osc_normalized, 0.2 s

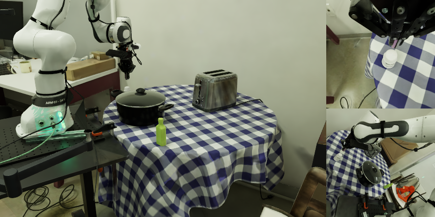R 493 347 125, 1 0 -100, 37 -93 1, 1. Camera -207 -1185 609, 49 79 -38, 85 -53 0

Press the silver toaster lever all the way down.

[0.001, -0.002, -0.003, 0.000, 0.000, 0.000, 0.99]
